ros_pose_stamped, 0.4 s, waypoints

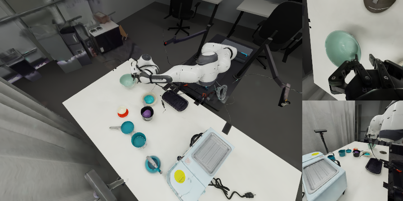R 500 -476 114, 11 -35 -93, -26 89 -37, 40. Camera 970 154 990, -39 -36 -85, -67 74 -1
pose: {position: {x: 0.4996, y: -0.4757, z: 0.1137}, orientation: {x: -0.138, y: 0.972, z: -0.187, w: 0.030}}
gripper: {position: 0.0397}

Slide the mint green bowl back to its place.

pose: {position: {x: 0.5076, y: -0.4929, z: 0.0857}, orientation: {x: -0.139, y: 0.969, z: -0.201, w: 0.030}}
gripper: {position: 0.0392}
